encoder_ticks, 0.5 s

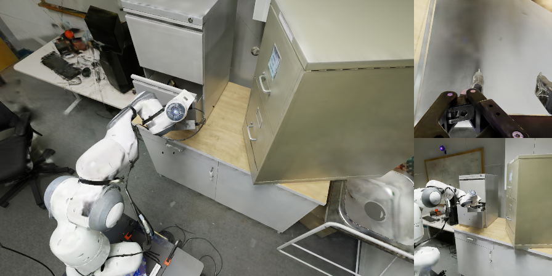R joints 38 7 -29 -109 50 150 -61, 714 164 271, 58 45 -68, -59 81 3, 60. Camera 108 -355 1104, 50 28 -82, 50 -87 0
2485,2129,1714,810,2614,3754,1350,60

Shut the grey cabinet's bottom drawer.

2421,2304,1724,1037,2670,3672,1341,60
